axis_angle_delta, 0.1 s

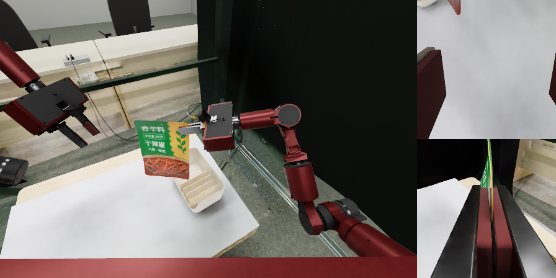R 487 68 313, 8 97 -25, 99 -10 -3, 1. L 452 330 321, -18 -46 -87, -98 7 16, 50. Base. Camera 93 -2 669, 71 0 -71, -1 -100 0

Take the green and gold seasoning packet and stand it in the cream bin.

right position: 2.6 -3.0 0.4; rotation: -0.24 -0.97 -0.07 5.2; gripper: 0.0
left gripper: 5.0
base: 0.0 0.0 0.0
